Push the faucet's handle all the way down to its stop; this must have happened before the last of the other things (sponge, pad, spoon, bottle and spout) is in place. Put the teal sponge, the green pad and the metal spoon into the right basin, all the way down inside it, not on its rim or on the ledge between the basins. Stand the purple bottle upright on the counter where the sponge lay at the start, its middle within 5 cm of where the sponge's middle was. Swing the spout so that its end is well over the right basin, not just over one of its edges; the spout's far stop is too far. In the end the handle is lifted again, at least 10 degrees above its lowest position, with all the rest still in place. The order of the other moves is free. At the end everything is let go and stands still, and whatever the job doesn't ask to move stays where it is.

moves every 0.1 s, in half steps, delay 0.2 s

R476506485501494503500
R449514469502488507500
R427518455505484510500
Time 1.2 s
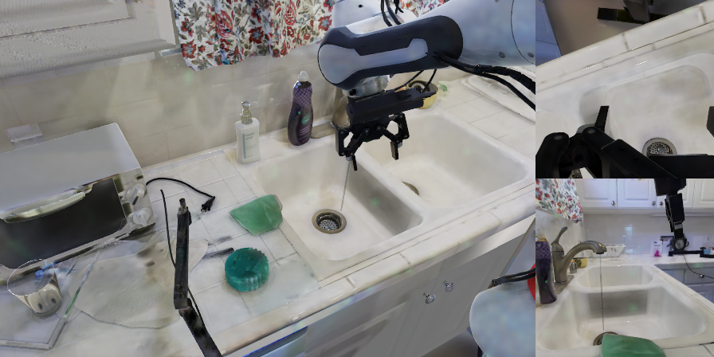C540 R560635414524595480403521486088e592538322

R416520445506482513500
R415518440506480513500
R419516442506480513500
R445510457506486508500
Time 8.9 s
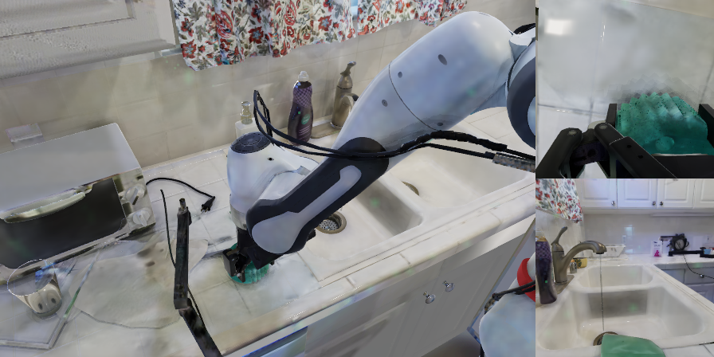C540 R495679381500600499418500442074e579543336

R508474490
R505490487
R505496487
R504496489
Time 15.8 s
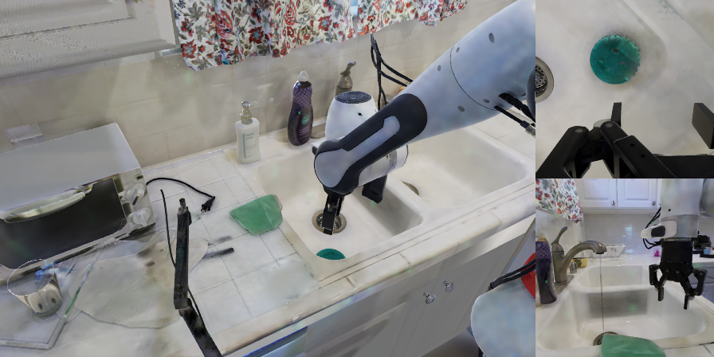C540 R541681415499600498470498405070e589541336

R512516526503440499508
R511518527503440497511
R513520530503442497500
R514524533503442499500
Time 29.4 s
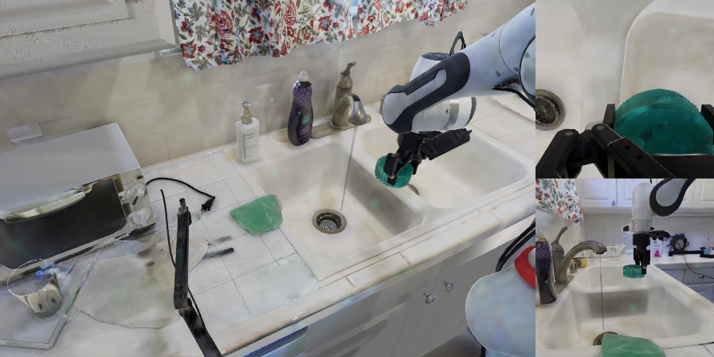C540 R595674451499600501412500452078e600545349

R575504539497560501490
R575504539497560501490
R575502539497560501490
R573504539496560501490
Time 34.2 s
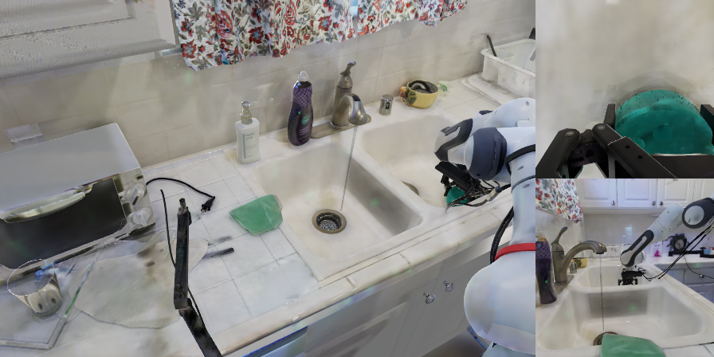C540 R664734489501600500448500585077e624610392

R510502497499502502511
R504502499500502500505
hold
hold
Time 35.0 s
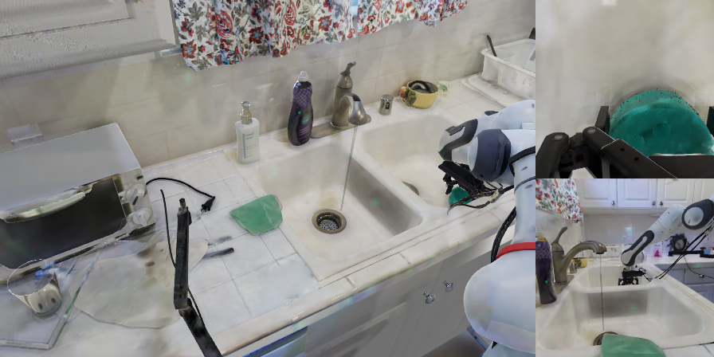C540 R665735489499600501450499586088e625611392

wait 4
R503498497
R503498497
hold
hold
hold
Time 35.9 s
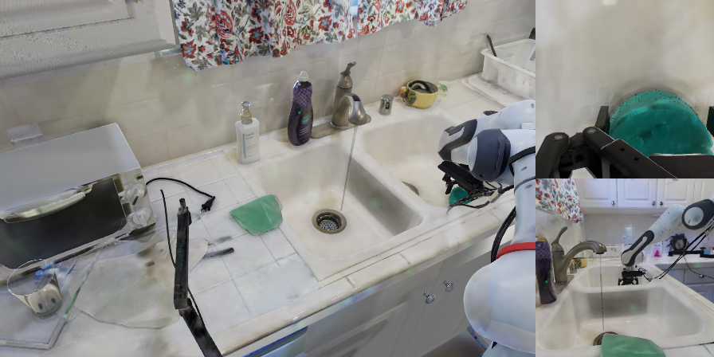C540 R666735489500600501449499586088e625611392

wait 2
R484454492
R467410484
R446372472499498502500
R427348459497496501500
R413344446497494501494
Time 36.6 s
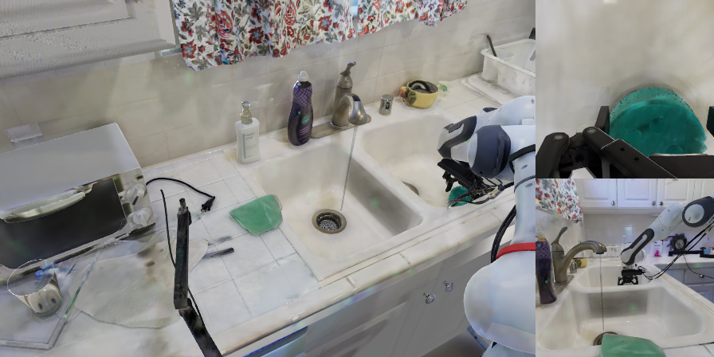C540 R663725490501600502449499586088e622601390

R431388444496496501494
R427396436495496502500
R426398433495494502500
R418384433497494503500
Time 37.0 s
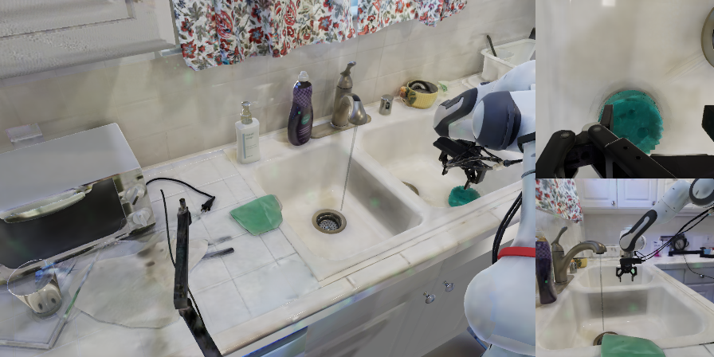C540 R653708488501600502447499585082e617586387

R406372430497492501500
R396366427497492501500
R421402436495494502494
R414414431496492505494
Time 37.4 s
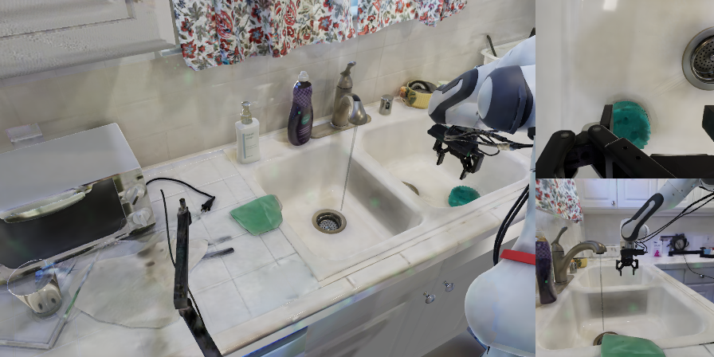C540 R642692483501600502444499583082e612572380

R406424429498490506500
R400438428502486511500
R395446431505480517500
R397454436509476522500
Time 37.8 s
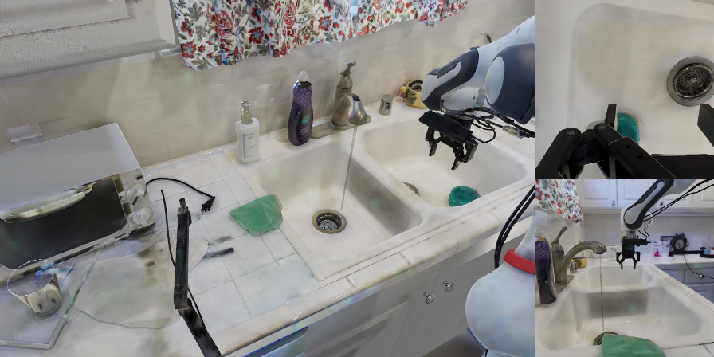C540 R629680476499600502441498581076e607560370

R422468451510480520500
R425476454512478521500
R421482455511478523500
R409484453512476526500
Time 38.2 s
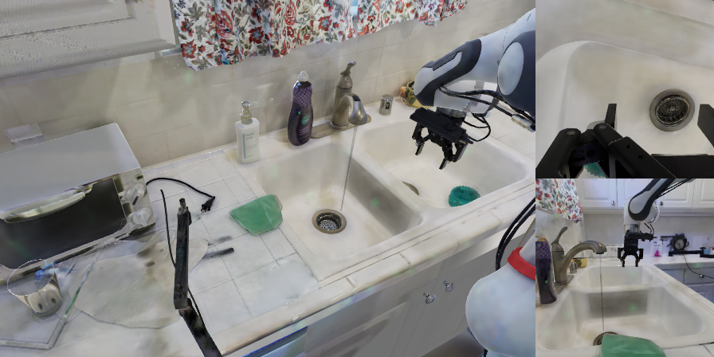C540 R617675469491600504434491575076e605553363

R425486461512480521500
R423486460514478520494
R419486459513478522494
R408486455515476524500
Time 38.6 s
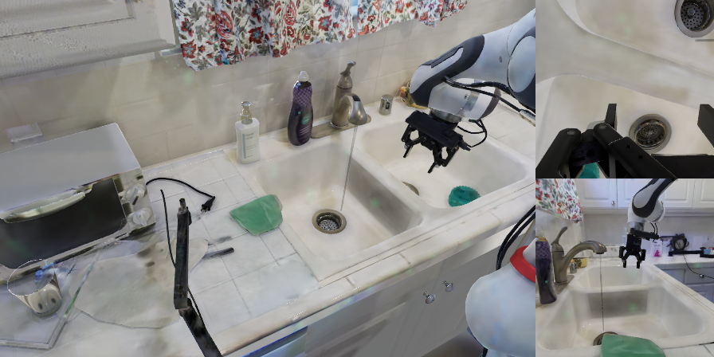C540 R604674464480598507428481567072e604549357

R426486463512480519500
R426484463513480517500
R422484464514478520500
R410486462515476522500
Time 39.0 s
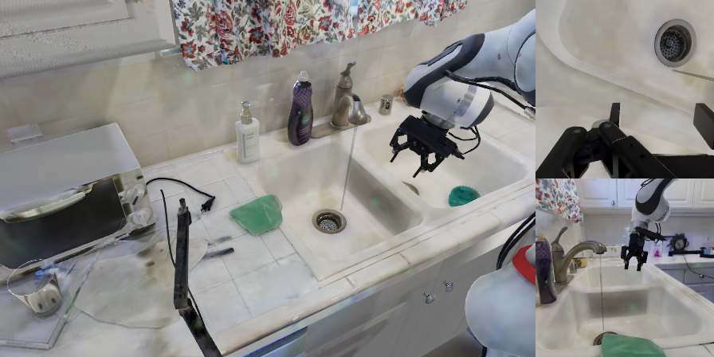C540 R594673459472596508425473560069e603547353

R428488468515482518500
R428488468515482518500
R424488469514480520500
R412488467515478522500
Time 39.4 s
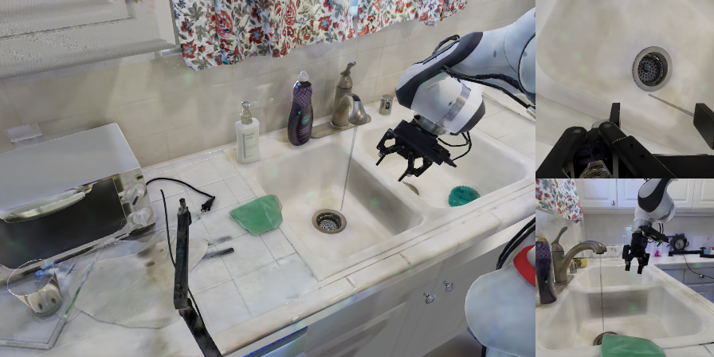C540 R582673455462592509422463551069e602546350

R428490475513482517500
R426490476513480517494
R421490476515480518494
R409490474516478521500
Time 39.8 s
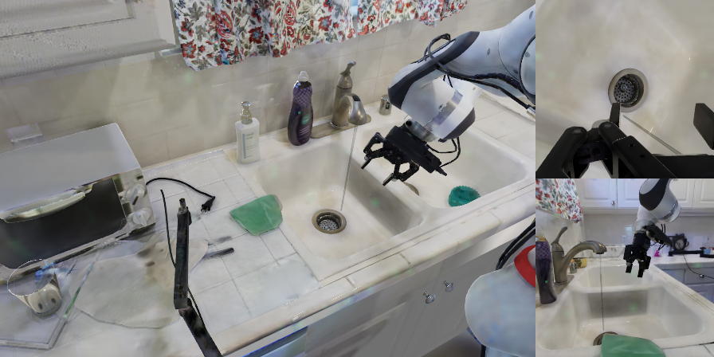C540 R569672450452587509422453541065e600545349

R427492478513482517500
R424492480513480517500
R419494482514480520500
R405494481515478522500
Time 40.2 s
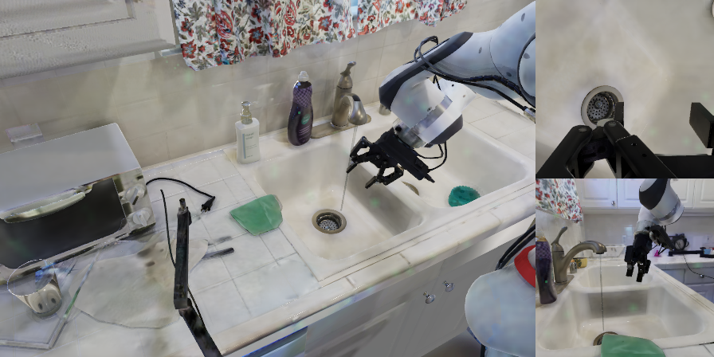C540 R558672448445583508422446532063e599545349

R419498484512480519500
R415500487512480521500
R411502488512478521500
R403502491513478524500
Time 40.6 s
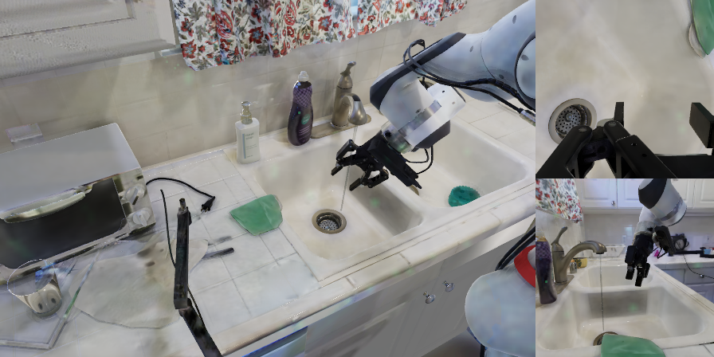C540 R547671445438578507424438522063e598545349

R415502495512482521500
R421500502510482520494
R430498507510484520494
R435496509509486518500
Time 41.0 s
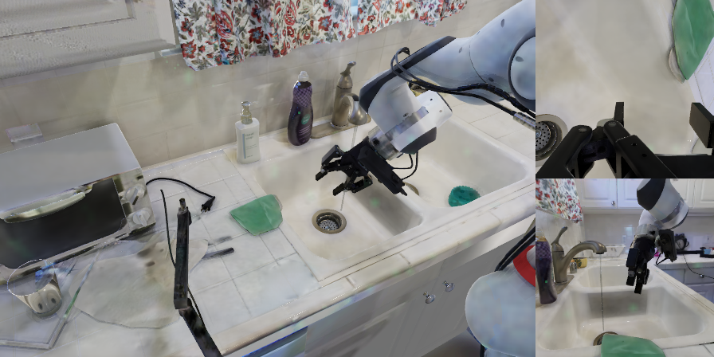C540 R535673441431573503428431511059e597546352

R441496511509488518500
R447494511507490515500
R454494511507492515500
R457492512508494513500
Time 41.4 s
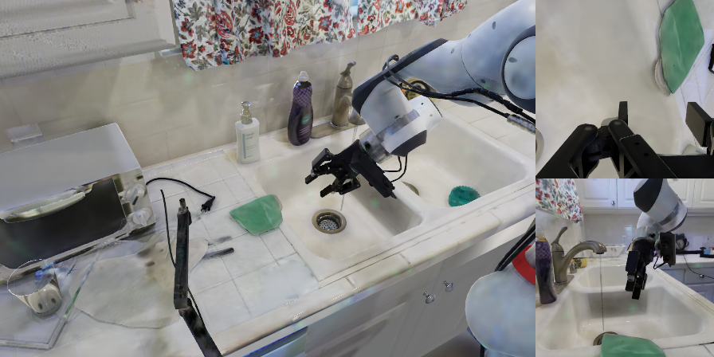C540 R529673440428570501431428507057e596548354

R460492511506494513500
R462492512506494513500
R462494510506494513500
R466494511506496513500
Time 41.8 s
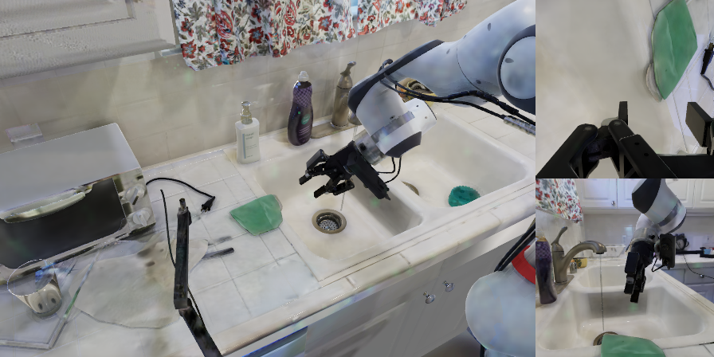C540 R526673440426568500432426504057e596548355

R473494511505496510500
R476492513506498508500
R480490514504498508500
R481490512504498508500
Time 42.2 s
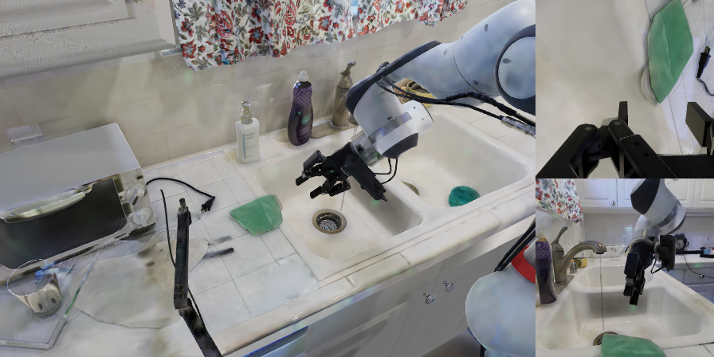C540 R524673440425567500434425502057e596549356

R483492513504498508500
R485494512504500508500
R491498507
R496500505
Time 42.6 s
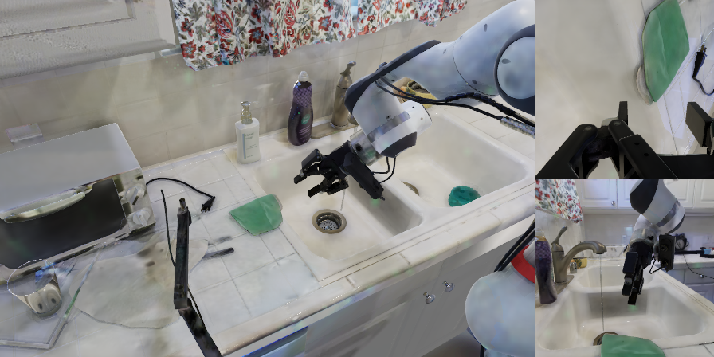C540 R522672441424565500435424501057e596549357

hold
hold
hold
hold
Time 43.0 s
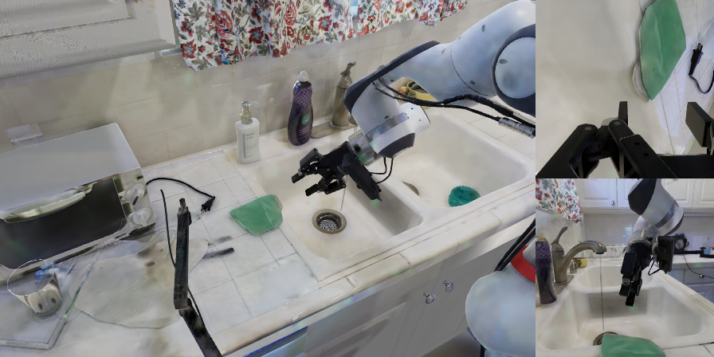C540 R521673442423564500436423501057e596550358

hold
hold
hold
hold
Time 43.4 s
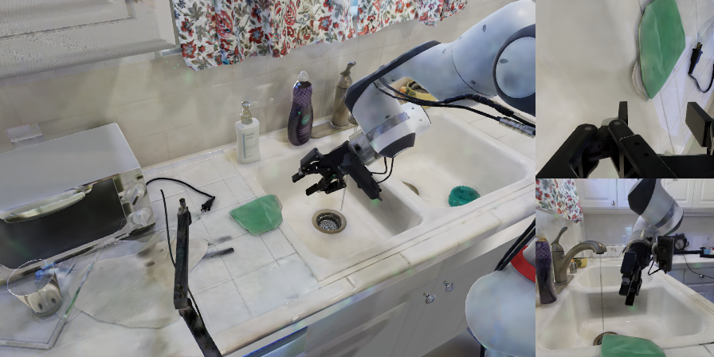C540 R521672442423563501437423501057e596550358

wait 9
R479518499500498500500
R457540502
R447550505500496500500
R443558512
R443560518
R448556522
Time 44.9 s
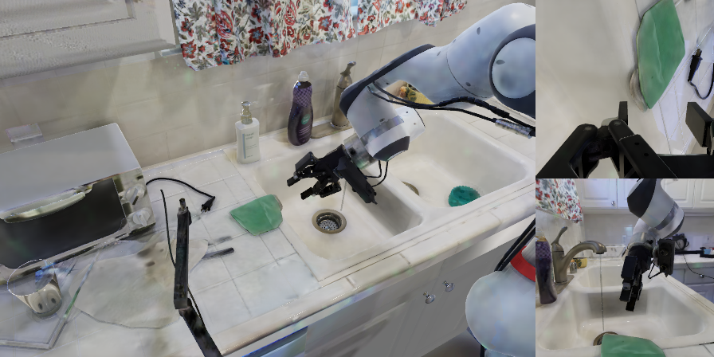C540 R515677439422563498437422500057e595553362

R451552523
R454548522
R454546522
R465536520
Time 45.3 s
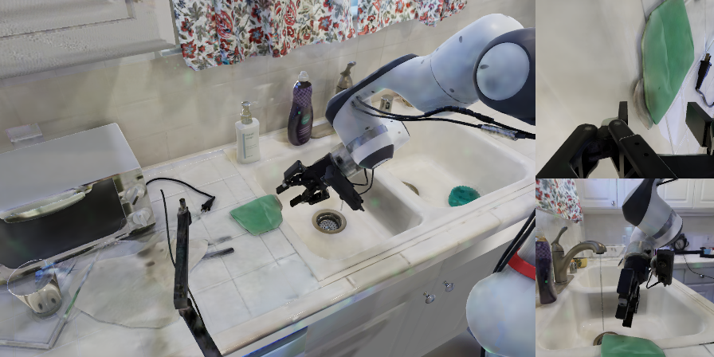C540 R509683440422563498437422500057e593557367

R476528519
R487520519503502497460
R493514519503502497460
R494512517503502497460
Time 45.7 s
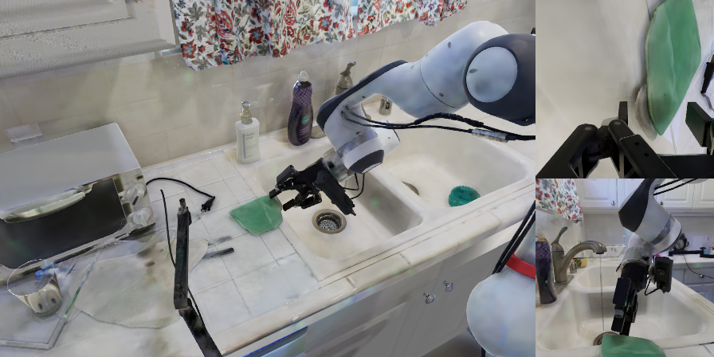C540 R506685440422563497437422500054e592559369

R494512517503502497460
R493512513501500496466
R495510509501500498476
R499508504501500498485
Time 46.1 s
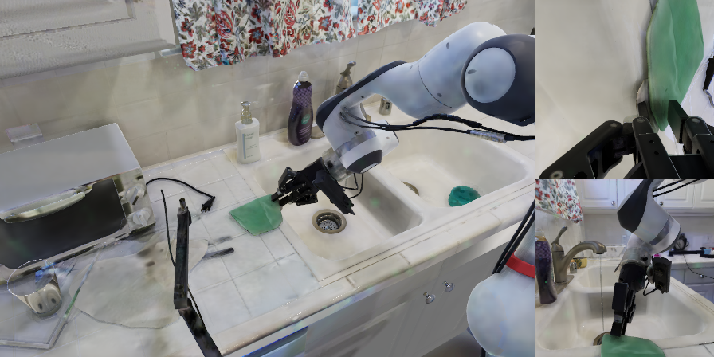C540 R506686442422563499437422500015e592559370

R501504503501500498493
R504504499501500498493
R504502499501500498493
R504502499
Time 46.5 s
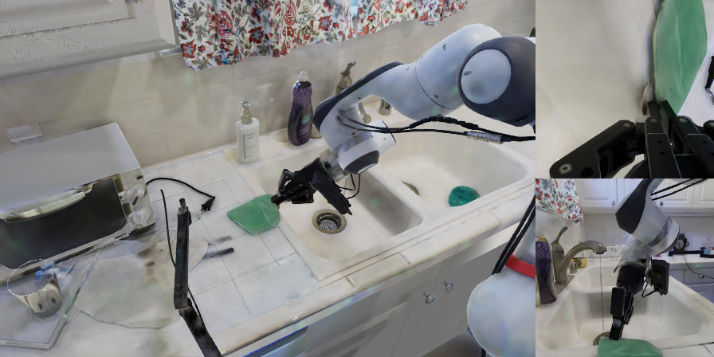C540 R505686442423563499437423499007e591560370

R504502499
R504502499
R504500499
R520462498
R532424499
R553390495
R565364483
R581360469494498500493
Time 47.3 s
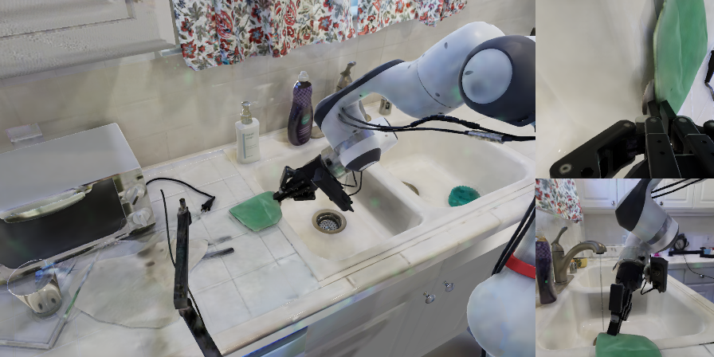C540 R507682445423564501436423498007e592557367

R593366459494496500493
R573408456492496499493
R546446455492498499493
R520478456492498499493
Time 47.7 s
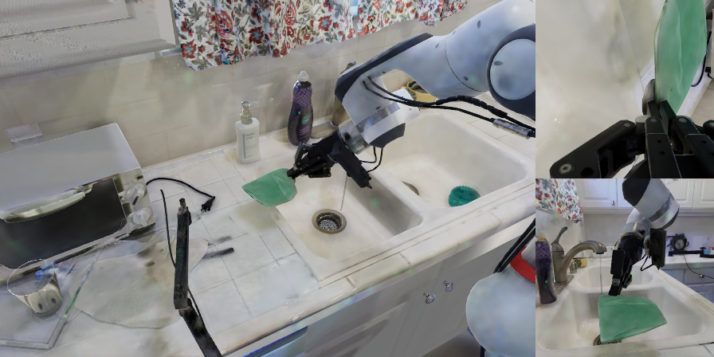C540 R518663447423563502437423497007e595550357

R507494458492496499493
R502496465492496499493
R501492468494496500493
R502490475494498500493
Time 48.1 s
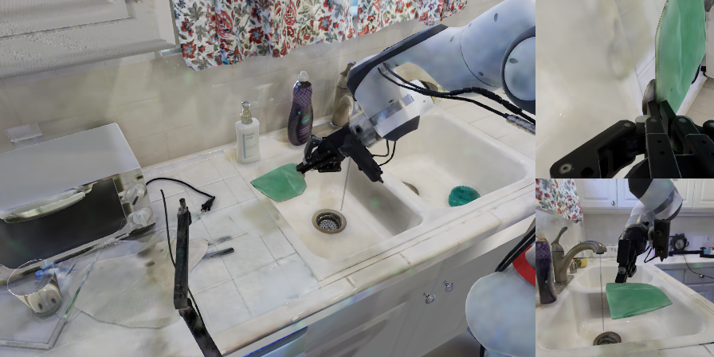C540 R521662444423564501436423498007e595547352

R502490484
R503492491
R501496496
hold
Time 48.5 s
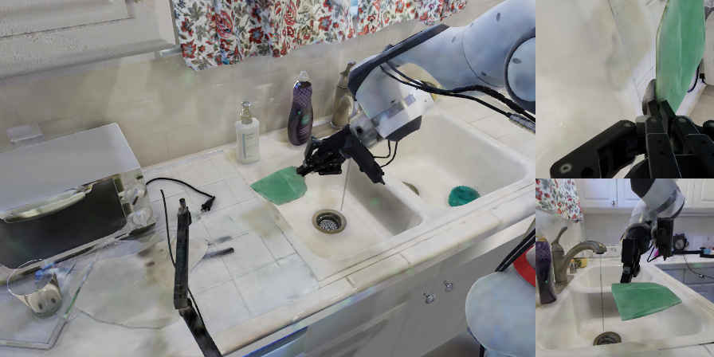C540 R521660441423564499436423499007e595546351

hold
R499502504
R499502504
R499502504
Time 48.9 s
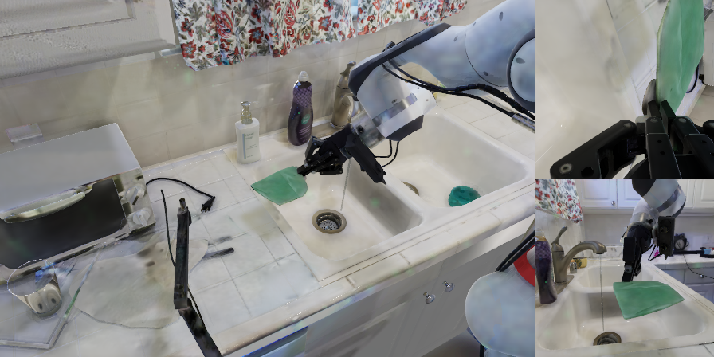C540 R521660441423564498436423500006e595546350

R499502504
R499502504
R499502504
R499502504
R499502504
R499502504
R499502504
R499502504
R499502504
R499500504
R499498504
R499498504
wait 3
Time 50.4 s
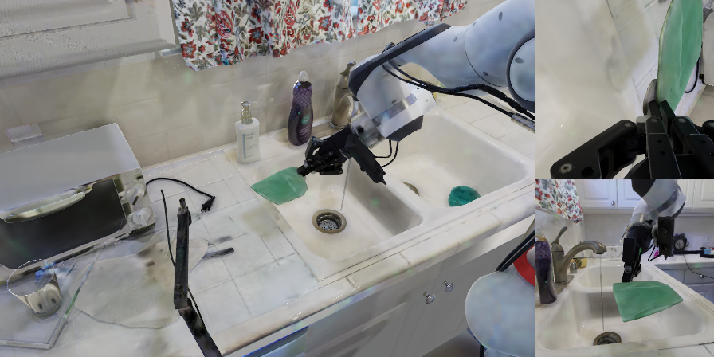C540 R521660441423564499436423500006e596546350

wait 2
R529496502
R558494504501500496494
R585488505500500494494
R578486500
R582480497501500496494
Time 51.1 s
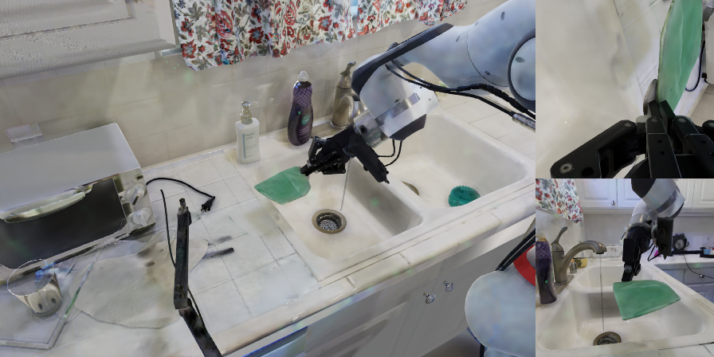C540 R526661443424565499435424500006e597546350

R583478493502502494495
R591478490501500492495
R575480486500500494495
R577480487500500494495
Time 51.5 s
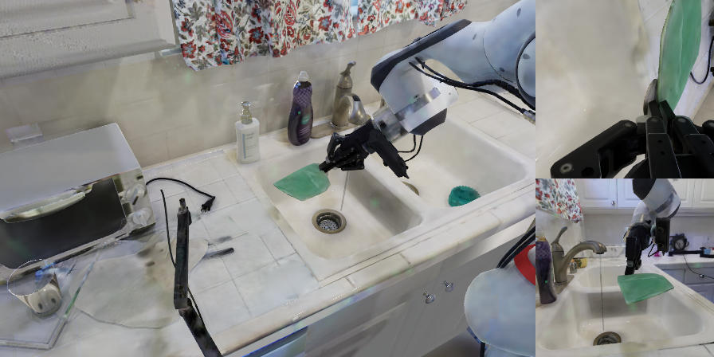C540 R541659445426567499433426500006e599545349

R581482488500502494495
R592482492500502494495
R575482493
R575480497499500496495
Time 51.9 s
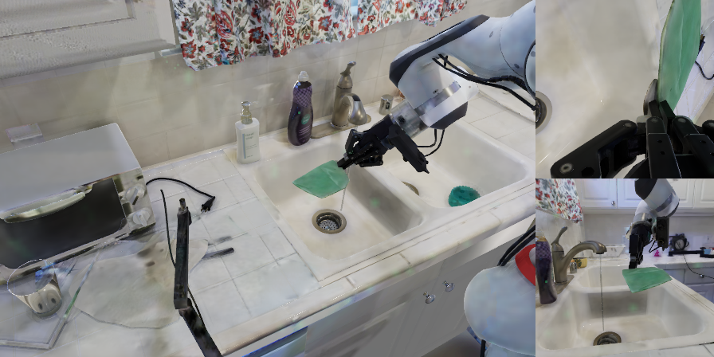C540 R551658446428570500430428500006e601544347

R576480506500500494495
R585480513500500494495
R568480511
R568482518499500496495
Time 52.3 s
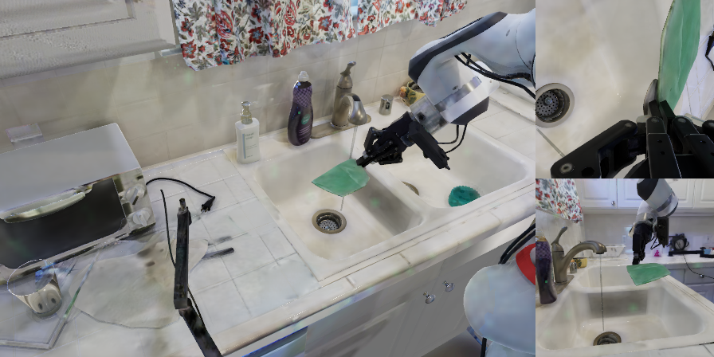C540 R563657447431572500428431501006e603544346

R570484525499500496495
R578486532499500496495
R562490528
R562492535497502497495
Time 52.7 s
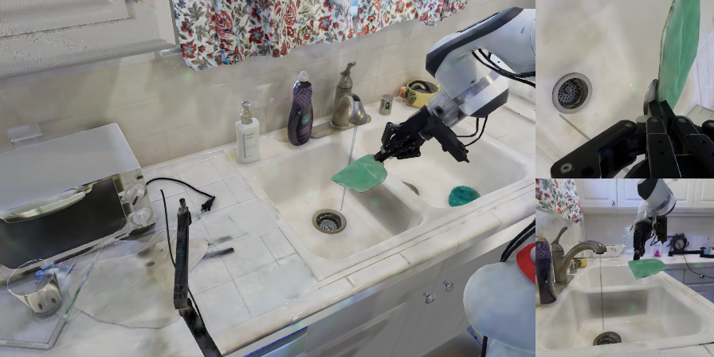C540 R575655450433574501426433500006e606544347

R564494540
R572494547498500495495
R558492540
R560494545497502497495
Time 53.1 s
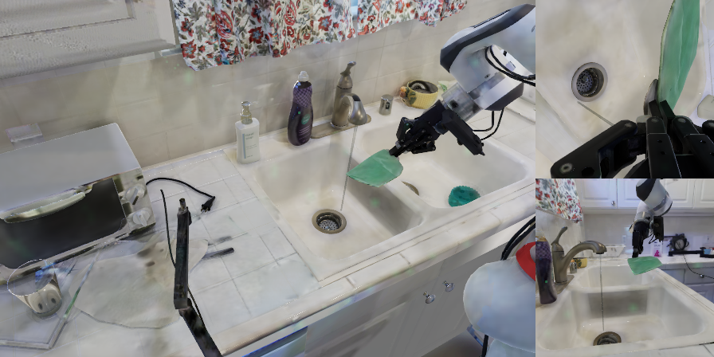C540 R586655455435576501424435500006e609546350

R562494547497502497495
R570494554498502495495
R556492545
R559494549497502497495
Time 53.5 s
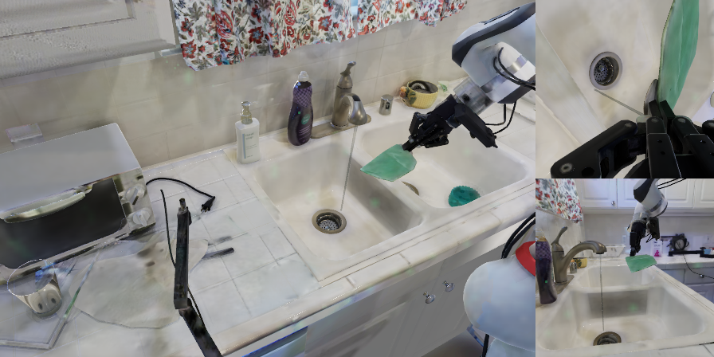C540 R597655462438579502421438501006e612549355

R560496553
R568498560497500497495
R554498551
R556500556497500497495
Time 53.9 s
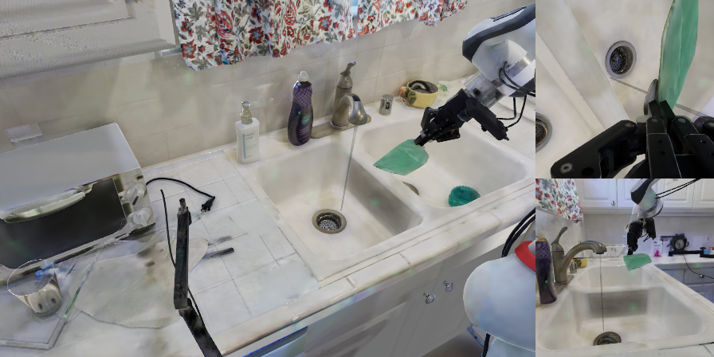C540 R606655468440580502420440501006e616553360

R557502561498502495495
R563502567498502495495
R550500556
R553504559497500497495
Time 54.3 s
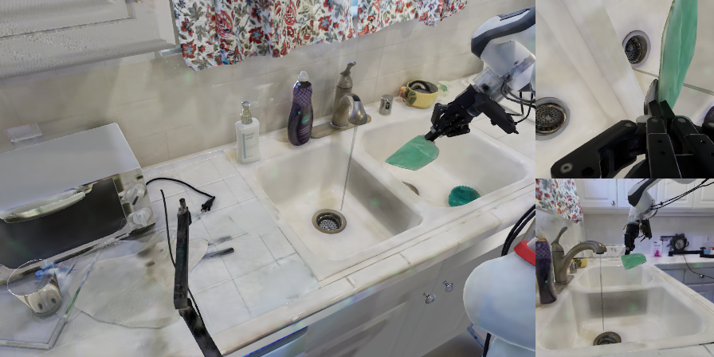C540 R616657475443582502418443502006e620559366

R556506564498500495495
R561508573
R547504564
R546520563499502497495
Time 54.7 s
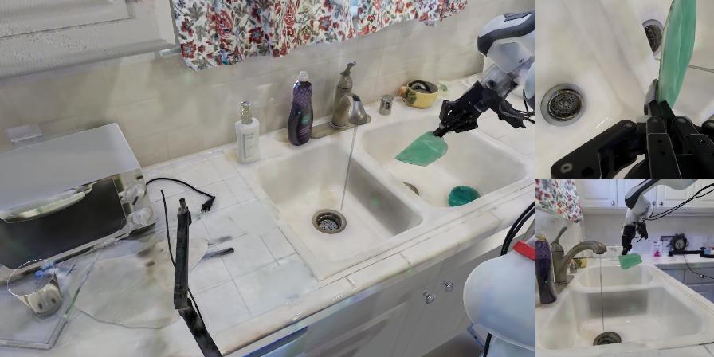C540 R626659483445584502416445503005e624567373

R546534563498502495495
R547546565498500493495
R534534554
R519548543
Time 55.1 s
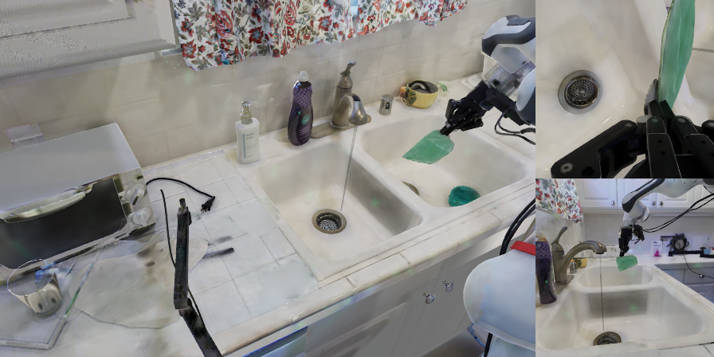C540 R632664489447585502415447504005e627576378

R506560532
R500574525
R496558522
R492564523
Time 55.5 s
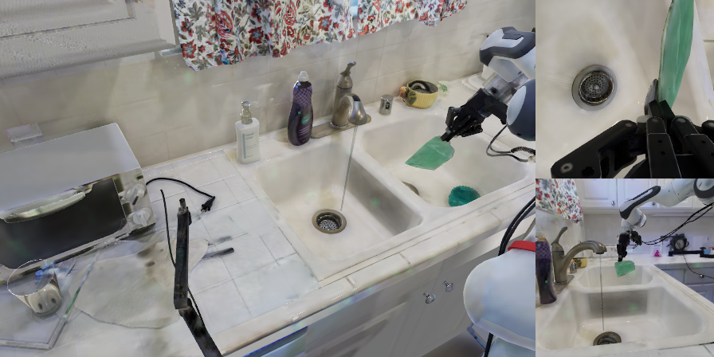C540 R636674493447585501415447505005e629585383

R488568521
R484576520505498498495
R485562518505498498495
R484566516505498498495
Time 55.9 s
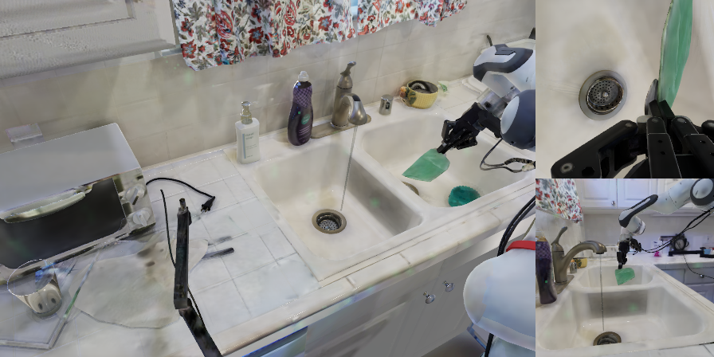C540 R635685493447585500415447506005e630591385

R484568516507498498495
R482578515507498498495
R483562513507498498495
R481566512504498499495
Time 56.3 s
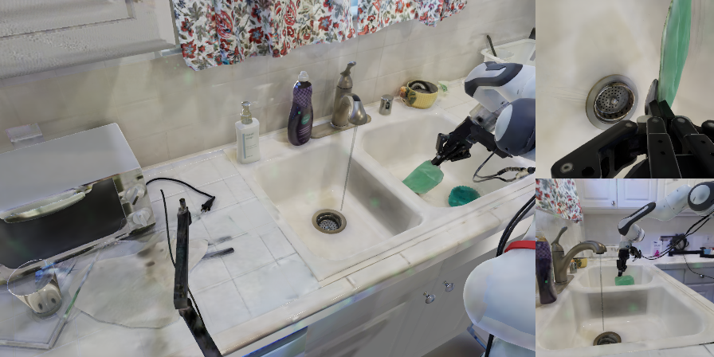C540 R635697493448585500415448506005e630597387

R481568512
R485550514506498500495
R486544516507498498495
R487538519507498498496
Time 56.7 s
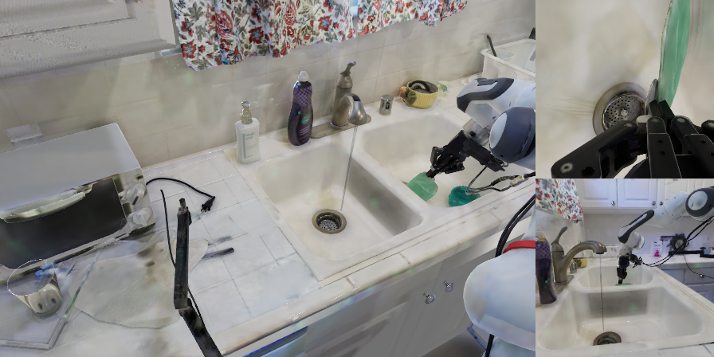C540 R633709492447585500415448506005e630602388

R486536521507498498496
R484540520507498498496
R495538520507498498514
R503534520507498498509
